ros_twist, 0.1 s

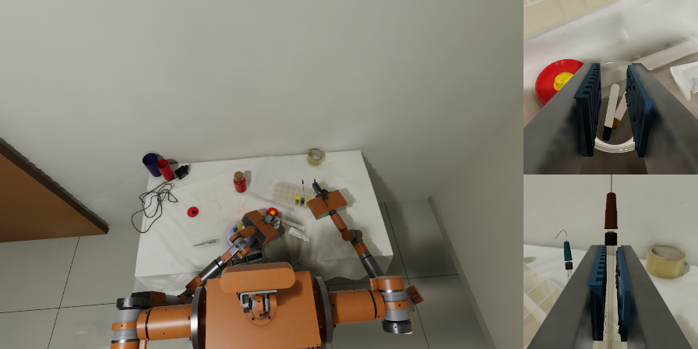R 591 -303 114, 95 31 -9, 31 -95 -2, 6. L 459 -85 39, 48 -62 -63, -79 -61 -1, 15. Camera -94 -11 1376, 52 -2 -85, -8 -100 -2

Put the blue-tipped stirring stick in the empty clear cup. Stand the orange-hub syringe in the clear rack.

right_twist: {linear: {x: -0.011, y: -0.018, z: -0.003}, angular: {x: 0.02, y: -0.08, z: -0.01}}
right_gripper: {position: 0.001}
left_twist: {linear: {x: 0.000, y: 0.000, z: 0.000}, angular: {x: 0.00, y: 0.00, z: 0.00}}
left_gripper: {position: 0.021}
